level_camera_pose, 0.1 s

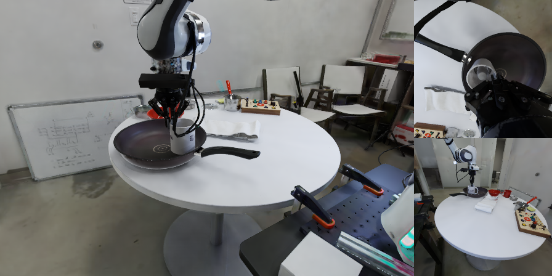R -112 289 654, 0 100 -2, -100 0 1, 6. Camera 402, 1 45 89, 100 -2 0
R472572413500600498400500501006

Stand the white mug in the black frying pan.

R470576415500600500400500502000
